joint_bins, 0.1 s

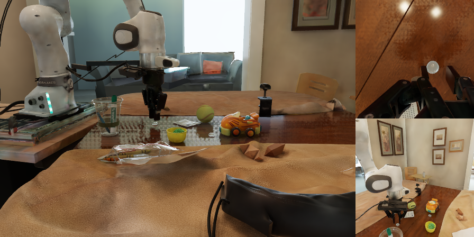R joints 11 11 -14 -154 9 165 -58, 408 -32 31, 0 1 -100, -74 67 1, 31. Camera 724 -949 273, -24 94 -25, 97 24 -1

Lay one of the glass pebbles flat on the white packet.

127 129 129 128 129 129 127 89
